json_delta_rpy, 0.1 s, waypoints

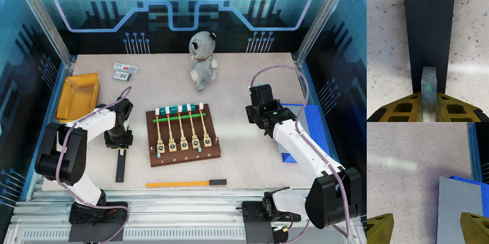R 330 -292 173, 64 -30 -71, 2 -91 40, 61. L 248 249 29, -1 7 -100, 3 -100 -7, 10. Camera -173 7 956, 50 0 -87, -1 -100 0

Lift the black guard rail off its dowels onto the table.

{"right": {"position": {"x": 0.1, "y": -0.5, "z": 0.4}, "rotation": {"roll": 0.0, "pitch": 0.0, "yaw": 0.4}, "grip": 0.64}, "left": {"position": {"x": 0.8, "y": -10.8, "z": -2.5}, "rotation": {"roll": -3.2, "pitch": -0.1, "yaw": -1.0}, "grip": 0.00}}
